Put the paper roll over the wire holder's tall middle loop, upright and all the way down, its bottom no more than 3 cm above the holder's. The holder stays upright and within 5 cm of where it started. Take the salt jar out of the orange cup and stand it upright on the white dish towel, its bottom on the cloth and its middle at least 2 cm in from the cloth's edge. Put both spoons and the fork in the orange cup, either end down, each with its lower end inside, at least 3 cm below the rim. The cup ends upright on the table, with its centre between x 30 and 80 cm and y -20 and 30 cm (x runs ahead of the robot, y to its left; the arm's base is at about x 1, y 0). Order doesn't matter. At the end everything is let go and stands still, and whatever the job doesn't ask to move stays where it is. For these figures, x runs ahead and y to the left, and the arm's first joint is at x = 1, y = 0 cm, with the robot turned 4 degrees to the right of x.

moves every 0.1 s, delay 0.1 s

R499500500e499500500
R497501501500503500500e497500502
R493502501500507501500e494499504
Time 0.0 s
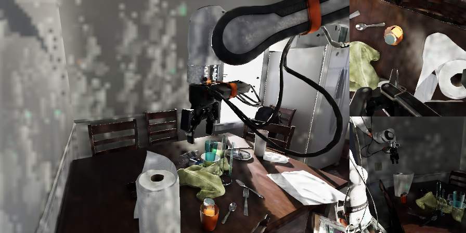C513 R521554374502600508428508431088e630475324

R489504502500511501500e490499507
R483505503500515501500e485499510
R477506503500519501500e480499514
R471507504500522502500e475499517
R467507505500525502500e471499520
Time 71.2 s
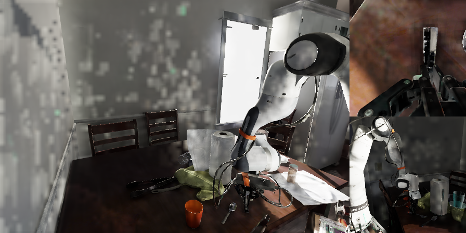C513 R588648427500600500407499538014e602488371

R500464488
R501476486
R502486485
R502492487
R502494488
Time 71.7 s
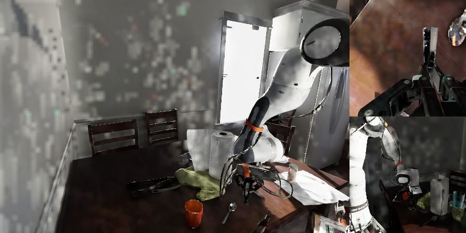C513 R588642427498600501407498538014e605483365

R501494489
R501493491
R500494494
R500495497
R500497499
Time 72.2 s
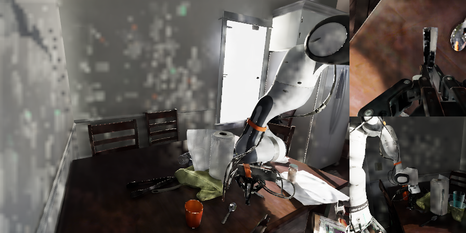C513 R588641424499600499408499539014e606482363

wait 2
R500502501
R500502501
R500502501
R500502501
R500502502
R500502502
R500502502
R493497497496497501490
R485492493492494503490
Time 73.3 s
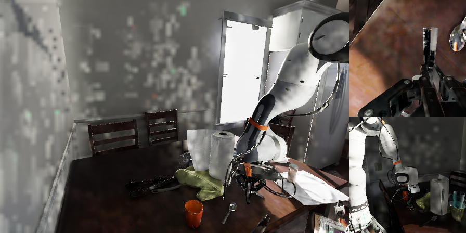C513 R588640423499600499408499539014e607482362

R474484488487490505490
R465476487484486507490
R460470485483485508490
R458468485482484508490
R458468484481485508490
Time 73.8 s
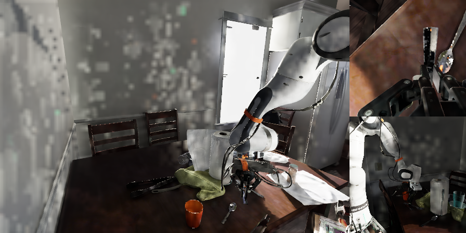C513 R578634416497597478403503525014e608481361

R459469484480485507490
R458470484479485507490
R457472485479485506490
R456476486479485505490
R455479486478485505490
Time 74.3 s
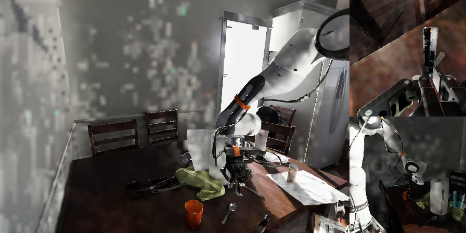C513 R566622407501588453400503505014e606482361

R454481486477485504490
R454481486477485503490
R453481487477485502490
R452480487477486501490
R450480487477486501490
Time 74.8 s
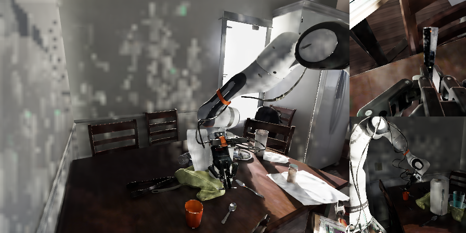C513 R554612399514573433401504485014e597488368

R450479487477486500490
R450479487477486500490
R449479486476486499490
R450481487477486498490
R450483487478487497490
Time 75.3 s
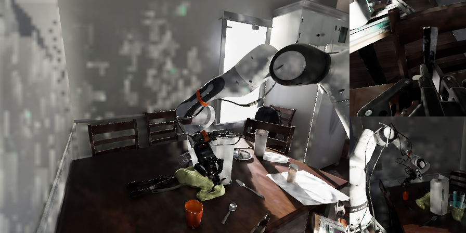C513 R541602392532552420406504465013e586500376

R455497490481489497490
R459509492484492497490
R468523497488495499490
R476531501492498500490
R482533504494501502490
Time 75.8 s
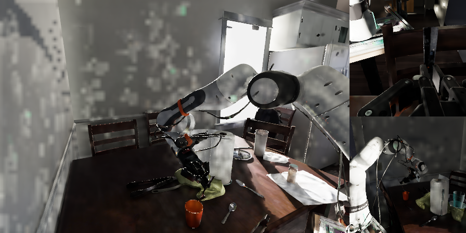C513 R532606387545537418412504453013e575515382

R485532505496502502490
R486530505496502503490
R485530506497502504490
R486523506498502505490
R486522505498502505490
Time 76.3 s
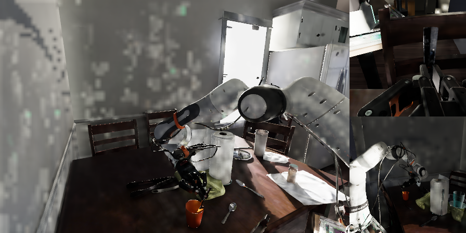C513 R531617388545533417412505453013e571525385

R486520505498501506490
R487518505498501506490
R487517504498501506490
R488516504499501506490
R488515503499501506490
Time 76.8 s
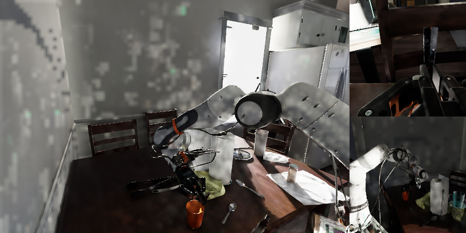C513 R530622388545533417412505454013e570530386

R488514503498501506490
R489514503498501506490
R489515503498501506490
R489513502498501506490
R489510502498501506490
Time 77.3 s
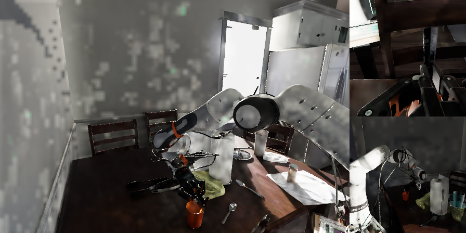C513 R530626389545533417411505454013e570532387

R489507503499501506490
R489505503499501506490
R489504503499501506490
R490503502498501505490
R493502501498501503490
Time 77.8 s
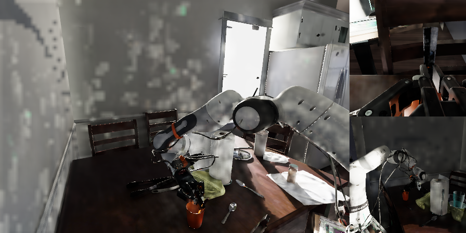C513 R529627389544535417411502454013e569533387

R496502500
R498501499
R499499498
R499498498
R499498498
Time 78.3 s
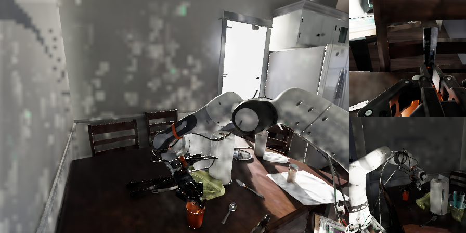C513 R528628390543534416411500454013e570535388

R500498498
R500498499
R501498499
R501498499
R501498499
R501498499
R501498499500500499518
R501498499500500500518
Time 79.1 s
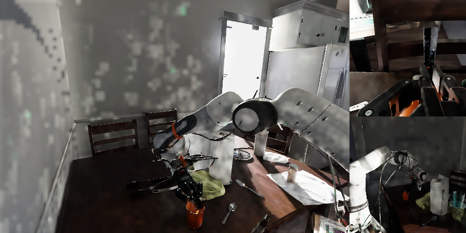C513 R527628389543534416411499454013e570535388

R500498499501500500518
R500498500501500500511
R501484503
R501470507503500501500
R512470516509498504500
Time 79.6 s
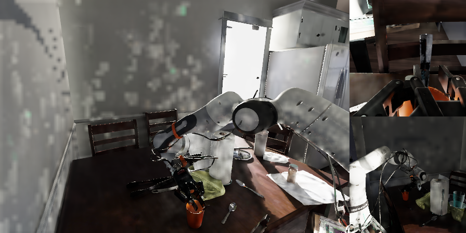C513 R527626389543534416411499454032e571532387

R523474524516497508500
R537488528522495510506
R547500528524494512506
R552507524524493513500
R555511521524492514500
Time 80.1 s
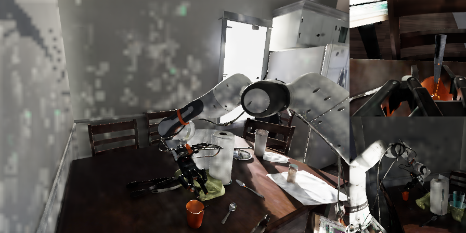C513 R533621401539557428412500452038e576516383

R556512519524491514500
R556512518524490515500
R555510517524490515500
R554510517524490516500
R554509517524490516500
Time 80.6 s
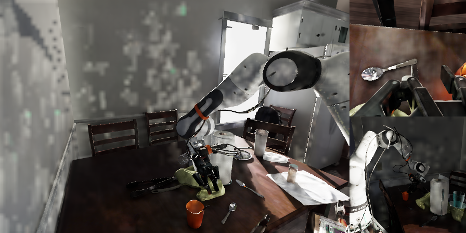C513 R550628414529583453416500446038e588497373

R553509517524490516500
R552509516524491516500
R551509516523491517500
R551507515521492516500
R550505515519492514500
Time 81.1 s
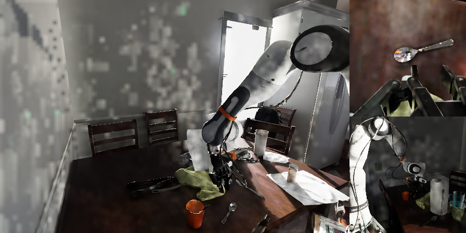C513 R563633423515596478418499442038e599487367

R549502516516493511500
R548499517514494509500
R546497519512495508500
R544496521511495508500
R543495521510496508500
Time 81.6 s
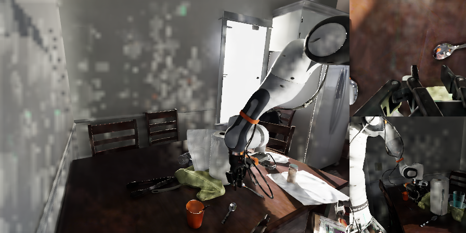C513 R580635432504600494419500441038e607483365

R541495521510496507500
R541494522510496507500
R540494522510496506500
R540494522509497506500
R538495521509497505500
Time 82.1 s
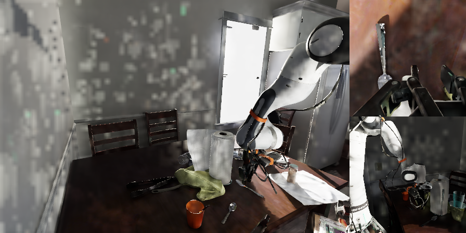C513 R597634443495600505418498443038e613482367

R527496514507496503500
R522500512506496502500
R518504510506496502500
R516507511506496502500
R517509510505496501500
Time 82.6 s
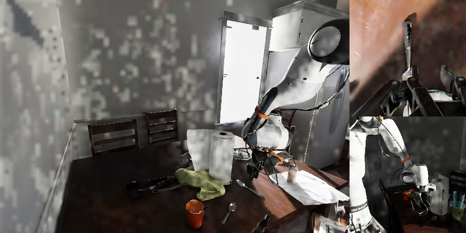C513 R605633448490599510418498443038e616483369

R514512508504496500500
R509513508503496499500
R505514507503495499500
R504514507503495499500e504508517
R504514507503496499500
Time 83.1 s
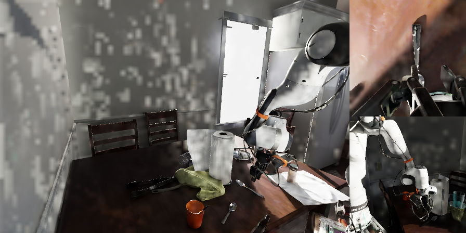C513 R608637449489599512418497443038e617484372

R505514507503496499500
R505511507503496499500
R504508507503496498500
R503506506503496498500
R502504505503496498500
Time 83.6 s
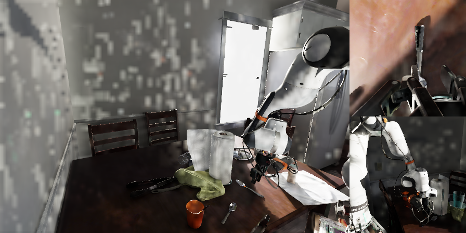C513 R609639449489599512418497443038e618486375

R502503505503496499500
R502502504502496499500
R502502503502497499500
R502502502
R501501501
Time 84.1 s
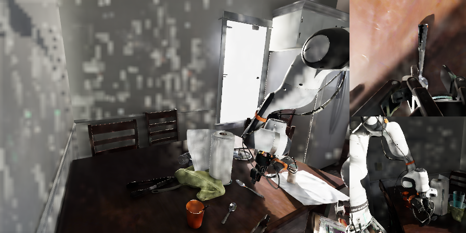C513 R609640450489598514420500440038e618486376

hold
hold
hold
hold
R500509501
R500518501
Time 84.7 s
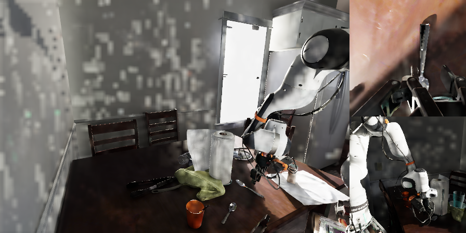C513 R609640451489598514420500440038e619487378

R500527502
R500534503499499500500
R500532503
R500527504
R500521504
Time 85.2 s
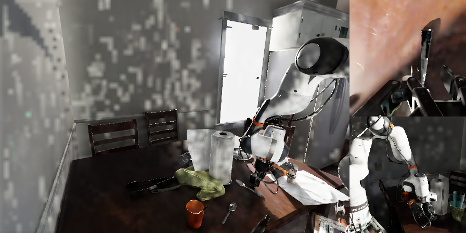C513 R609650450489598513420499440038e620492384

R500516504
R500511503
R500508503
R500506502
R500505502
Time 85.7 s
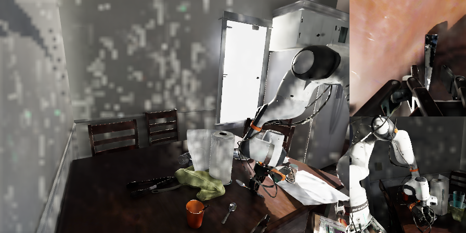C513 R609654451489598513420499440038e621496389

R500504501501500499461
R500503501501500499461
R499502500500499500464
R498502499499499500473
R499503498499499500482
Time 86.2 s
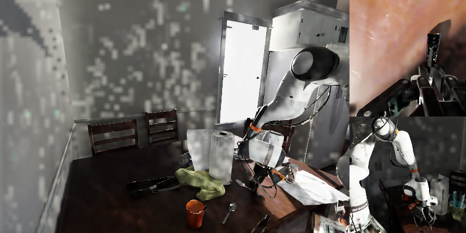C513 R609655452489598514420500440011e621496390

R499503498499500500488
R499493498499500500488
R499484498499500500488
R499469498
R499455498
R499451498
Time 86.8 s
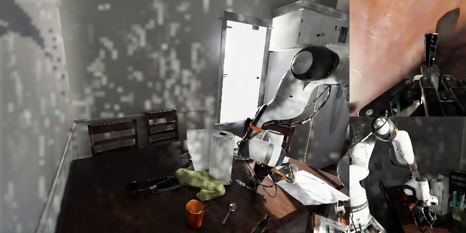C513 R609652453489598514421500439011e620494387

R499452495
R500465490
R501477487
R502486486
R502490487
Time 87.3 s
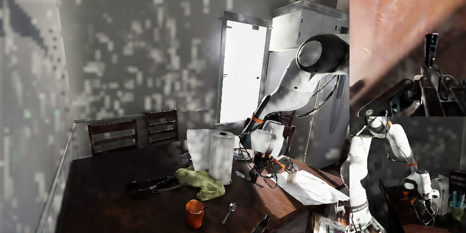C513 R608642454489598515421500439011e618489380

R502491488
R502491490
R501490492
R500492494
R500494497
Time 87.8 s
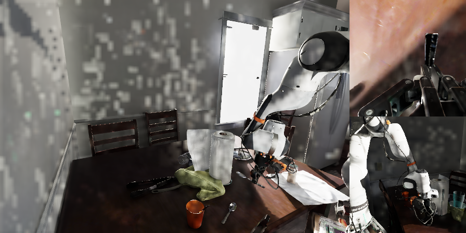C513 R609640451489598514420500439011e618487377

R500498498
hold
R501502501
R500503502
R500503502
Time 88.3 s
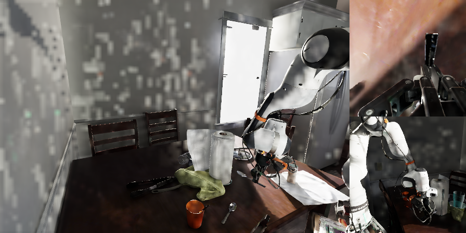C513 R609640451489599513420500440011e617486375

R500503502
R500503502
R500503502
R500503502
R500503502
R497498491498496498490
R494493481496493497490
R488487469494491495490
R483480460493490494490
R477475457492490493490
R473472456492490493490
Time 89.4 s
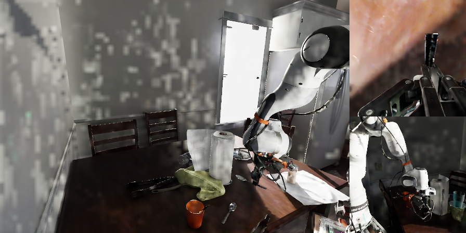C513 R605639443496600504428500430011e615484371

R470471459492492492490
R469473462492493492490
R467475466492494491490
R466477470492495491490
R463478476492496490490
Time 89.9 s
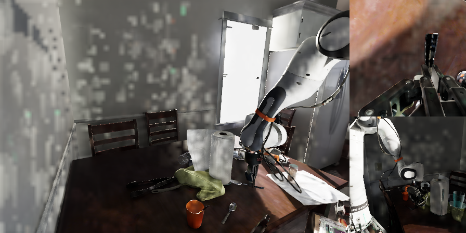C513 R592631428509599492437500423011e614480361

R460479481492496490490
R457480485492497489490
R455482487492497489490
R455483488492498488490
R455486489491498488490
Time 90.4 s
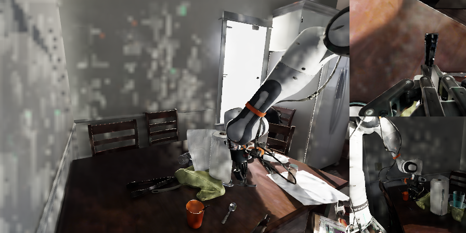C513 R579624421522596483440500420011e610480359

R455487489490498487490
R455488490490498486490
R455488489489498485490
R454487488489498485490
R454486487489499484490
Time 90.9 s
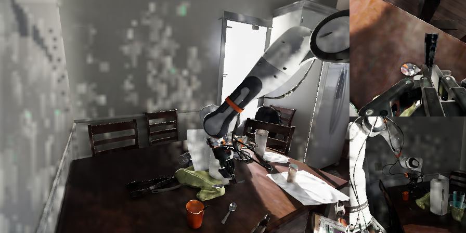C513 R563617414540587472443500418011e599485363

R453486486489499484490
R453485485488499484490
R453484483487499484490
R452483482487500484490
R451482481487501484490
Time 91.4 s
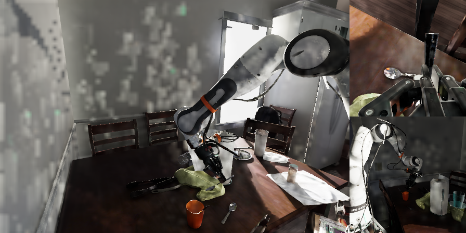C513 R552611409557574464445502416011e587494368

R450481479486501484490
R450481478486501484490
R450481477485501483490
R450481477485501483490
R453491479486502485490
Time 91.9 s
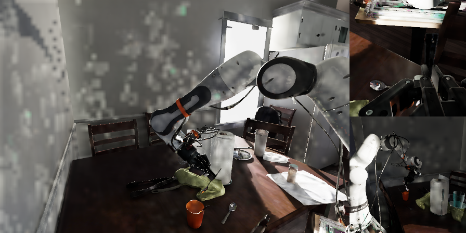C513 R538601400574550455447503415011e572512373

R455501481488502486490
R465517487491502491490
R473528492493502495490
R480533496495503499490
R484531497496503501490
